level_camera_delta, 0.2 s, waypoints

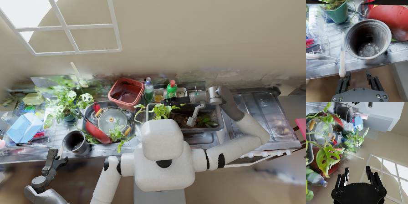R 54 803 458, -93 36 5, -36 -90 -24, 46. L -572 1106 243, -6 72 69, 99 14 -5, 42. Camera 1242, -1 87 50, 100 1 0

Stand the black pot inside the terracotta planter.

R500500500500500500501 L543471511493508502501
